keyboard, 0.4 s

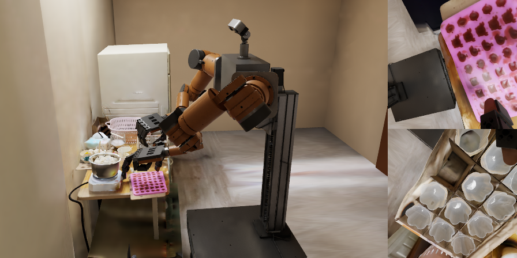R -270 818 1959, -7 100 1, 100 7 6, 34, tips -96 -78 145, -93 -110 148, -69 -128 147, -37 -90 43, -20 -109 34. L -240 844 1661, 9 97 22, -84 20 -51, 128, tips -93 55 162, -162 190 135, -139 210 123, -37 90 43, -18 109 35. Base. Head 0 49. Camera 897, 0 34 94, 100 0 0

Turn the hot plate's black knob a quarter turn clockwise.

R> x1 L> a1 f4 w3 x1 middle 0 -1 -4
